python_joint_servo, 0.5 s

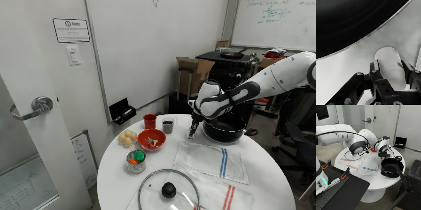R joints -27 95 21 -42 -20 144 -35, 740 -209 35, 19 7 -98, -32 95 0, 39. Camera 449 517 624, 53 -71 -46, -80 -60 0
arm.servo_j([-0.480, 1.661, 0.359, -0.731, -0.355, 2.519, -0.603])
arm.gripper.move(0.039)

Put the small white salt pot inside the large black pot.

arm.servo_j([-0.564, 1.282, 0.341, -1.205, -0.367, 2.606, -0.478])
arm.gripper.move(0.000)
